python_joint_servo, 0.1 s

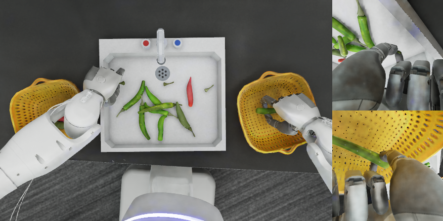R joints 49 -70 8 88 -105 3 12, 423 -305 61, -4 21 -98, -99 -14 0, 14, tips -43 -83 193, -42 -103 192, -24 -75 101, -4 -76 95, 16 -83 86. L joints 85 -44 -29 90 -88 3 -25, 505 154 51, 8 -4 -100, 99 -6 8, 2, tips -39 88 191, -39 96 190, -21 73 101, -1 75 98, 17 80 87. Camera 435 -1 856, -2 1 -100, 1 -100 -1
right.servo_j([0.862, -1.215, 0.136, 1.539, -1.832, 0.061, 0.201])
right.gripper.move(0.014)
right.move_thumb(-0.043, -0.083, 0.193)
right.move_index(-0.042, -0.103, 0.192)
right.move_middle(-0.024, -0.075, 0.101)
right.move_ring(-0.004, -0.076, 0.095)
right.move_little(0.016, -0.083, 0.086)
left.servo_j([1.477, -0.770, -0.514, 1.566, -1.542, 0.059, -0.429])
left.gripper.move(0.002)
left.move_thumb(-0.039, 0.088, 0.191)
left.move_index(-0.039, 0.096, 0.190)
left.move_middle(-0.021, 0.073, 0.101)
left.move_ring(-0.001, 0.075, 0.098)
left.move_little(0.017, 0.080, 0.087)

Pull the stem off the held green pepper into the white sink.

right.servo_j([0.845, -1.187, 0.126, 1.503, -1.841, 0.034, 0.205])
left.servo_j([1.465, -0.763, -0.516, 1.551, -1.546, 0.046, -0.422])
